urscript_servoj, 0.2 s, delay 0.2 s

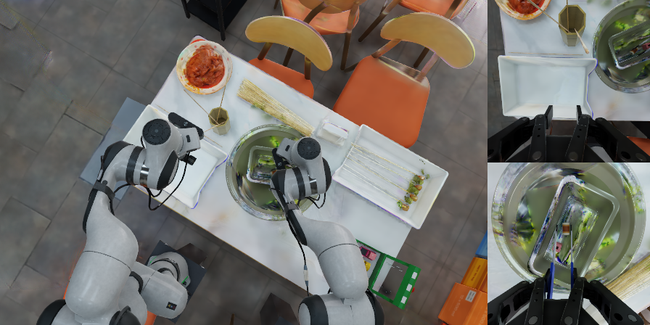R joints 11 42 24 -88 -22 125 -95, 612 68 100, 1 -3 -100, 67 74 -1, 41. L joints 6 -21 14 -140 6 119 15, 400 431 279, -1 0 -100, 0 -100 0, 45. Camera 352 144 1475, 12 8 -99, 52 -85 0
servoj([0.1845, 0.7272, 0.4234, -1.5397, -0.3911, 2.1771, -1.6608]) # right
rq_move(140) # right
servoj([0.1002, -0.3643, 0.2373, -2.4417, 0.1110, 2.0690, 0.2645]) # left
rq_move(126) # left

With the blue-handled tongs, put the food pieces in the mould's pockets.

servoj([0.1961, 0.7442, 0.4016, -1.5621, -0.4163, 2.2408, -1.6322]) # right
rq_move(141) # right
